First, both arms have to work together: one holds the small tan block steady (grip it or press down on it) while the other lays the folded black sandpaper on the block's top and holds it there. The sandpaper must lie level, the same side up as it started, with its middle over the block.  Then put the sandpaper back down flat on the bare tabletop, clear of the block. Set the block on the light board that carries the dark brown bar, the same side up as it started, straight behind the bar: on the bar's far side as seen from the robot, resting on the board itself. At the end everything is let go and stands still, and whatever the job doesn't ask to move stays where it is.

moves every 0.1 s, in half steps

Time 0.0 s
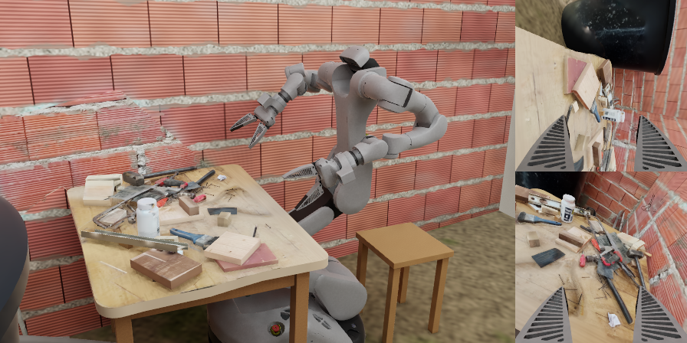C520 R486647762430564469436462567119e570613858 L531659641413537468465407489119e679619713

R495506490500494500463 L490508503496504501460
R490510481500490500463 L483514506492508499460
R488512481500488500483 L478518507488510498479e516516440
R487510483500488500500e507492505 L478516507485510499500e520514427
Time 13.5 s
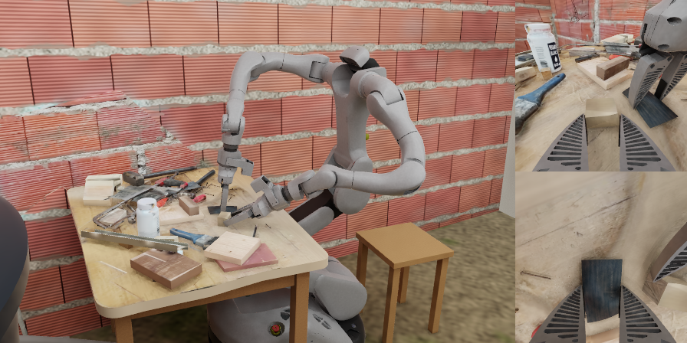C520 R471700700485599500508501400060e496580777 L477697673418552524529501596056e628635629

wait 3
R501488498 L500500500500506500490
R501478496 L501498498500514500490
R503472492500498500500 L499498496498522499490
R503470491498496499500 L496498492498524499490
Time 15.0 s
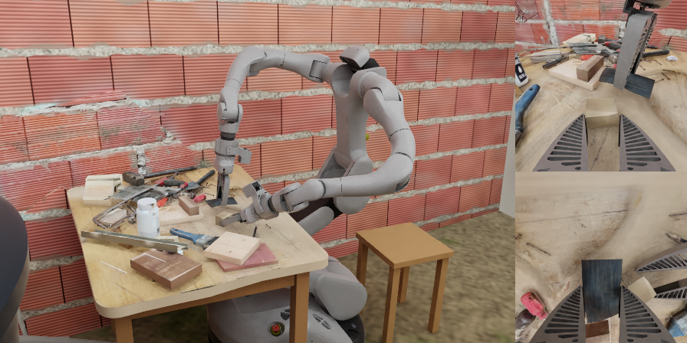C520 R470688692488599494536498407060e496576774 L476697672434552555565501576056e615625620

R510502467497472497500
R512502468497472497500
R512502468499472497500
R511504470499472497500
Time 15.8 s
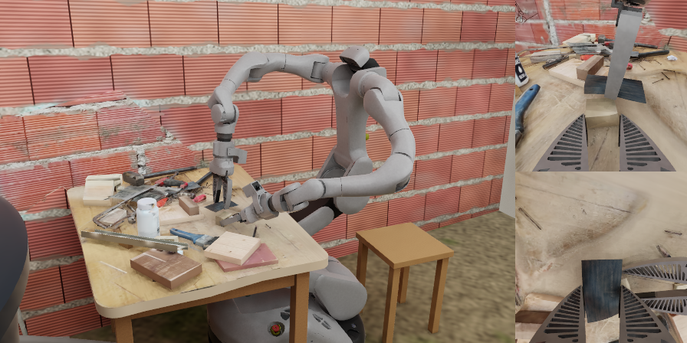C520 R471688683493599488563495422060e499580764 L476697672434552555565501576056e615625620

R511504481497480497500
R510504484497478497500
R510506489499480496500
R510506489499480496500
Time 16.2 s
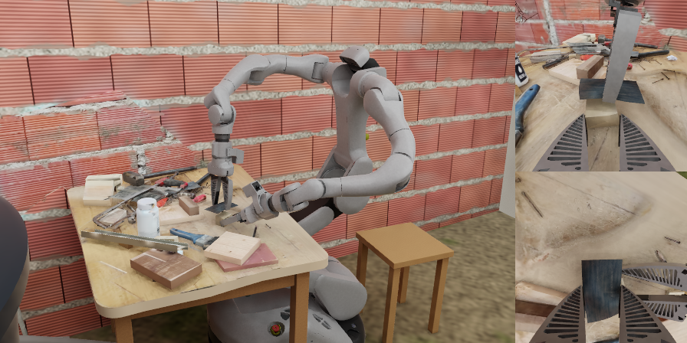C520 R471688680496599486573493432060e500582760 L476697672434552555565501576056e615625620

R510504489499484497500
R512504490499488497500
R510504489499492497500
R510506489
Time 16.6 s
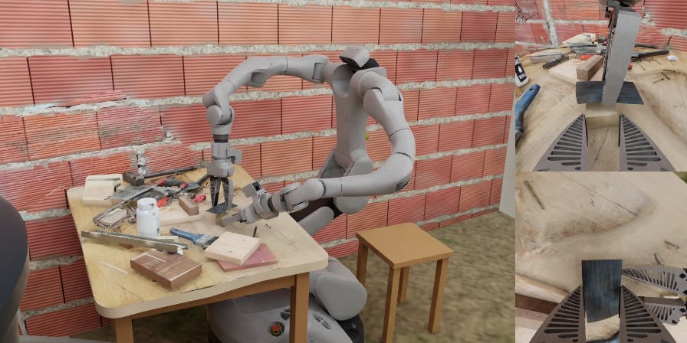C520 R471688678498599485578492437060e502584757 L476697672434552555565501576056e615625620

R510506491
R510506491
R507506492
R507508492
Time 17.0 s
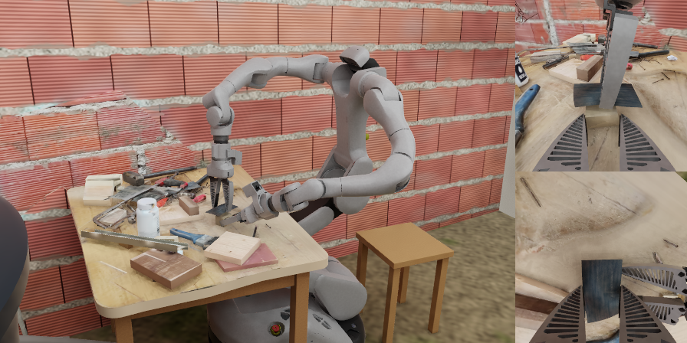C520 R471689677498599485578492437060e503585755 L476697672434552555565501576056e615625620

R508506495
R508506495
R508508495
R508508495e503492492
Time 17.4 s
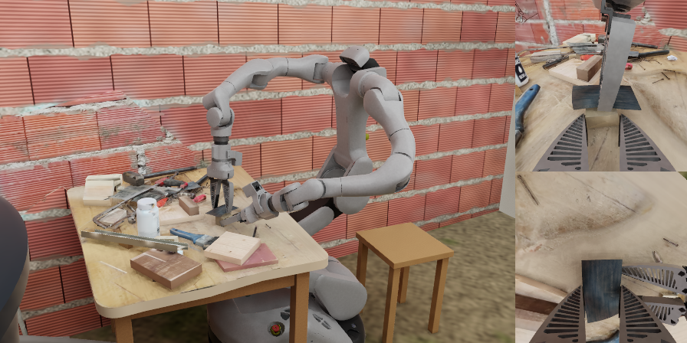C520 R472690677499599485578492438060e503585754 L476697672434552555565501576056e615625620

R508508496e503492492
R502500490
R505502491
R506506496
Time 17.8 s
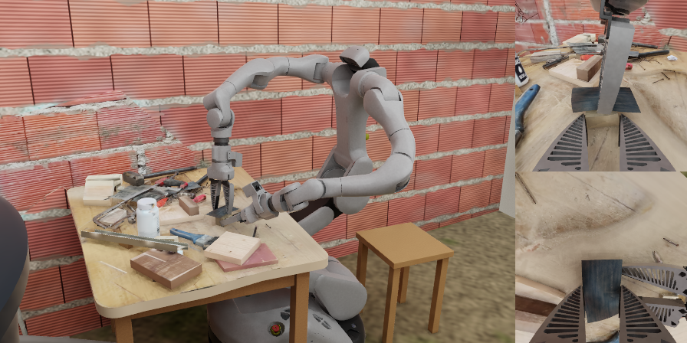C520 R472690676498599485578492438060e504585753 L476697672434552555565501576056e615625620

R505510498
R505510498
R504512499
R504512501
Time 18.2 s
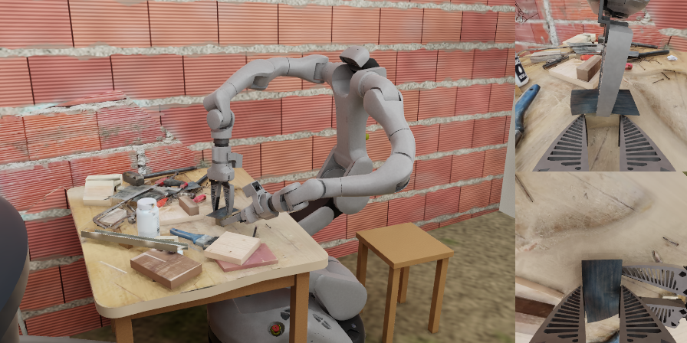C520 R472691675499599485578491438060e504586752 L476697672434552555565501576056e615625620

R504510501
R504508501
R504506501
R504506501
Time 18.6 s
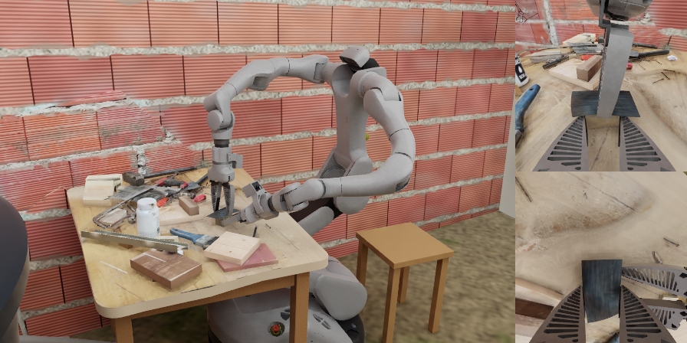C520 R472692675499599485578491438060e504586752 L476697672434552555565501576056e615625620

R502506501
R501504503
hold
hold
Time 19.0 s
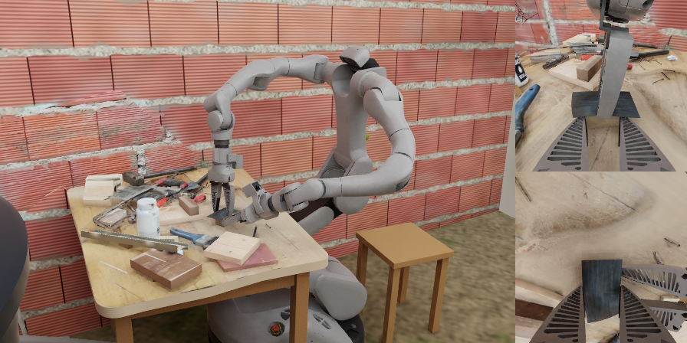C520 R472692675499599485578491438060e504586752 L476697672434552555565501576056e615625620

hold
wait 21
R502492507
R501484515
R498484523502504501500
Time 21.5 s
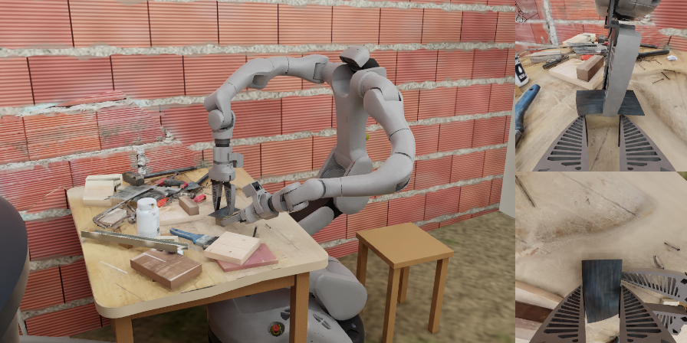C520 R473692677499599486578492438060e503584755 L476697672434552555565501576056e615625620

R494486523499508502500
R492492527499514502500
R492492529501520503500
R492492529501522503500
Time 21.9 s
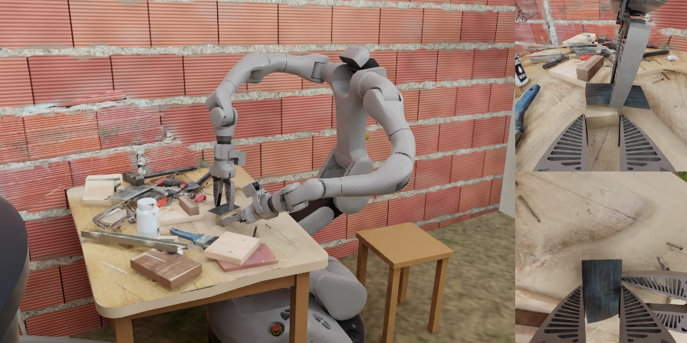C520 R473691683496599487571493430060e499580763 L476697672434552555565501576056e615625620

R492492529501524503500
R492494529503528503500
R492494527503528503500
R492496527501528503500
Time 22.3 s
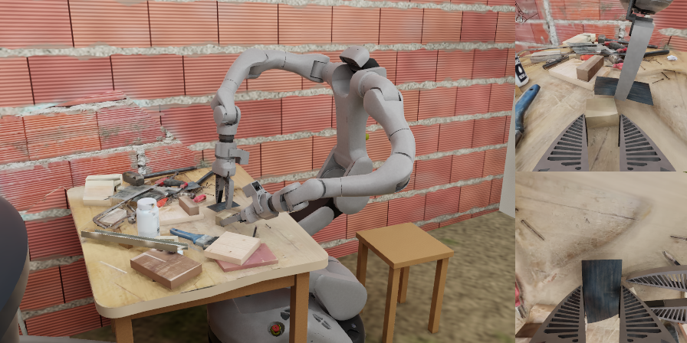C520 R472690688492599490556496418060e497576770 L476697672434552555565501576056e615625620

R492496529501530503500
R494500530503532503500 L492492499
R494502528503532503500 L484484496
R495506526504530501500 L480480497
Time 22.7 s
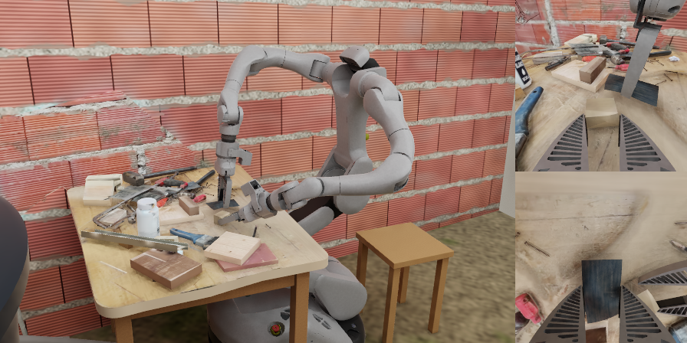C520 R471691694489599494537498407060e496574775 L474695671434552554565502576056e613625620

R495510526502530501500 L481480499
R498510518501528503500 L480478501
R499506515503526503500 L480478503
R499504508504524501500 L479476505
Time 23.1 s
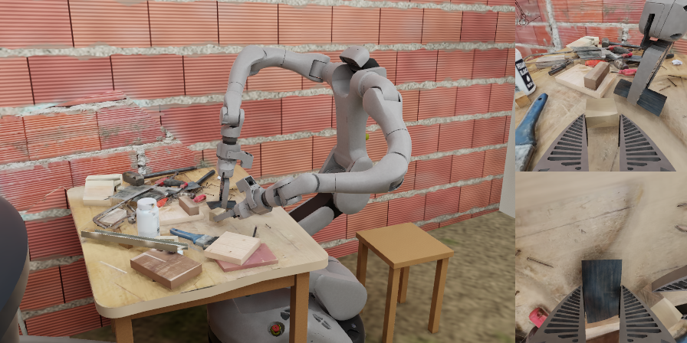C520 R471693698486599498518500402060e496574776 L470692670434552554564502576056e610624619

R498504506502522501500e499510497 L479476505
R501506503502518501500 L479478505
R506506502500514500500 L478478507501502498490
R506506500500508500500 L478478507
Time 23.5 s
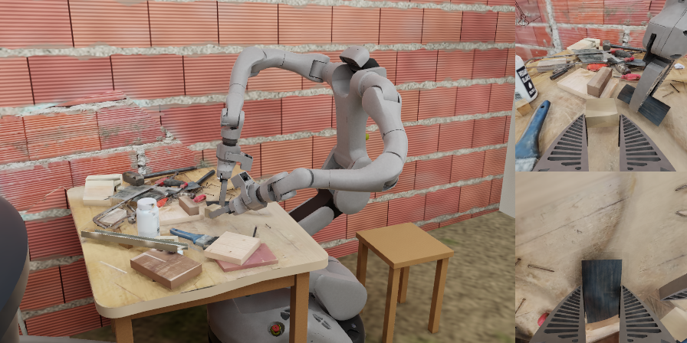C520 R470694699485599500507501400060e496576776 L466688671435553554565502576056e606624619

R507506498 L476474506
R506506500 L478478507
R506508500 L478480507
R504508501 L476482506498502499490
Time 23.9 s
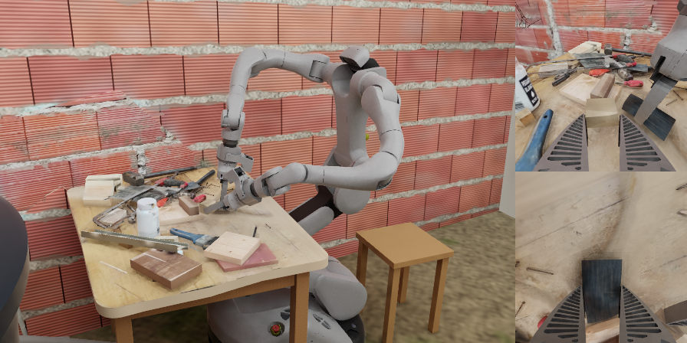C520 R470695699485599501506502400060e496576776 L462684671435553555565501576056e602623619

R502508501 L476482506
R502508501 L475480504
R500510500 L475484506
R500510500 L475488506499502497490
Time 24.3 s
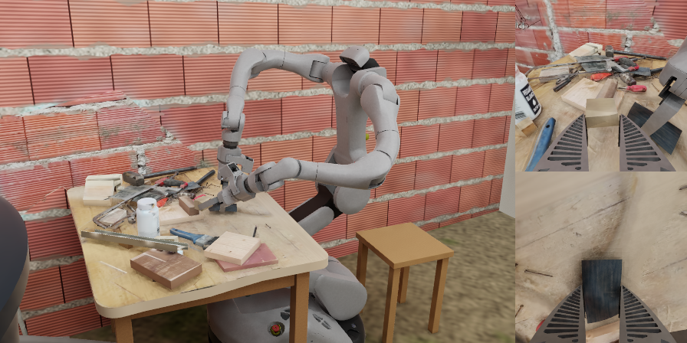C520 R471697699485599501506502400060e496577776 L457681672436554555565501576056e597623620

R501510498 L472488507
R499508497 L470486506
R498508499 L471488509
R500508500 L473492509
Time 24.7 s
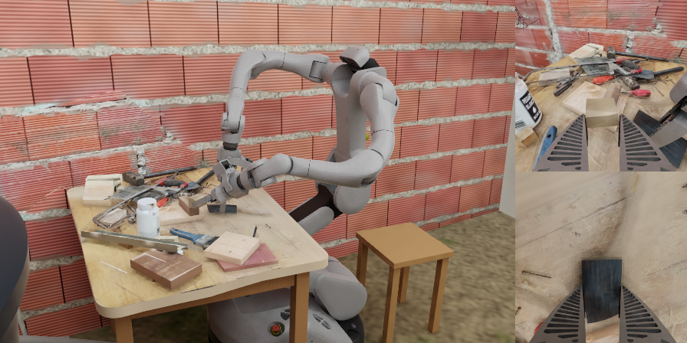C520 R471699699485599501506502400060e496578775 L451679674436554555566501575056e591622621

R501510498 L471492509498500499490
R501506498 L471496509
L471494509498502499490
L471496509
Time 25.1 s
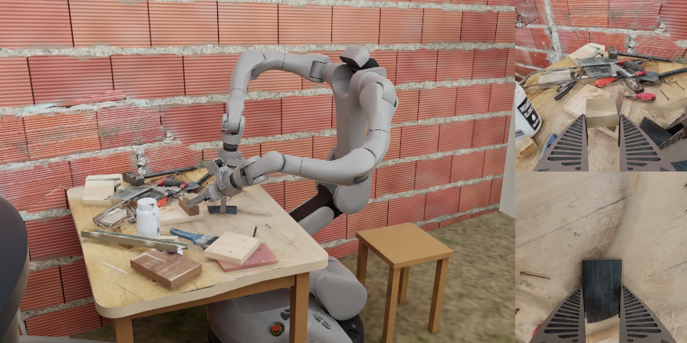C520 R471699699485599501505502400060e496579775 L446679675437556554566501575056e585621622

L469494508
L471496511499502497490
L472496511
L471492511
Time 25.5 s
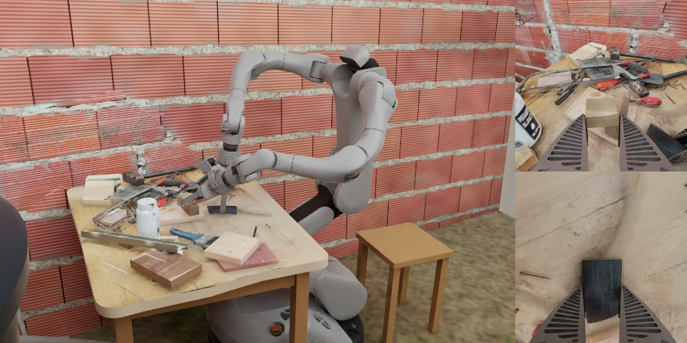C520 R471699699485599501506501400060e496579775 L441679676438557554566501575056e579620624

L471496511
L471496511
L470494512
L472494513
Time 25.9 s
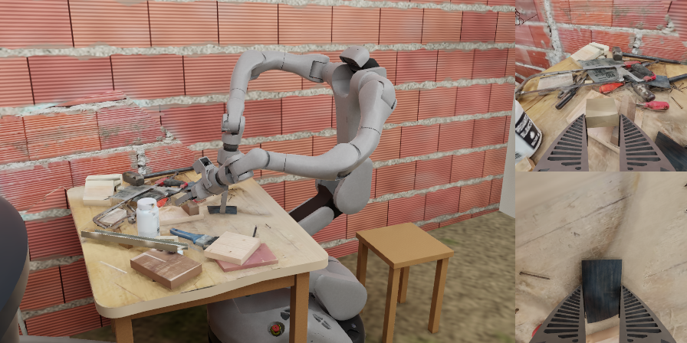C520 R471699699485599501506501400060e496579775 L435680678438557554566500575056e573619627

L472494513
L470494512
L470494512
L470492512
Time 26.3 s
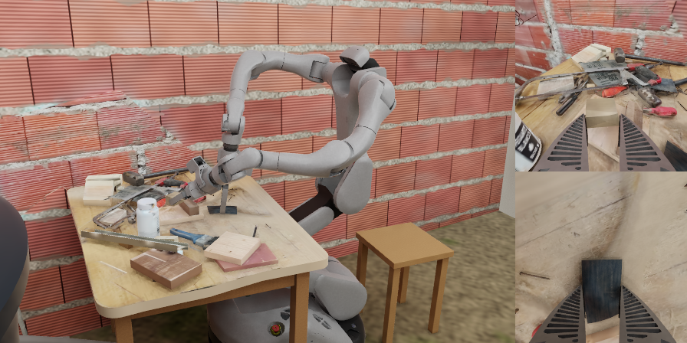C520 R471699699485599501506501400060e496579775 L429680679438557554566500575056e567617630

L471494515
L471494515
L471494515
L472500511
